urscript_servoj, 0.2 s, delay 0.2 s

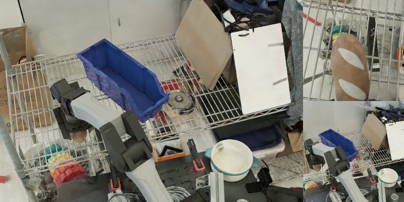R joints 27 142 123 -45 8 12, 495 235 41, 45 7 -89, 22 -97 4, 63. Camera -358 177 1116, 65 -15 -74, -22 -98 0
servoj([0.4711, 2.4849, 2.1436, -0.7767, 0.1407, 0.2079])
rq_move(37)

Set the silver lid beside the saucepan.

servoj([0.4068, 2.1237, 1.8179, -0.7197, 0.0854, 0.1130])
rq_move(38)
